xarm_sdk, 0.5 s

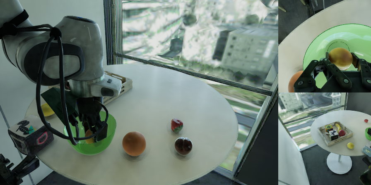R 413 -76 35, -2 0 -100, 25 97 0, 58. Camera 153 -404 430, 73 47 -49, 56 -83 4
arm.set_servo_cartesian([412.8, -75.9, 35.3, -179.8, -1.2, 165.7])
arm.set_gripper_position(557)

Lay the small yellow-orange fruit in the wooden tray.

arm.set_servo_cartesian([418.1, -76.4, 31.9, -180.0, 0.1, 165.7])
arm.set_gripper_position(149)
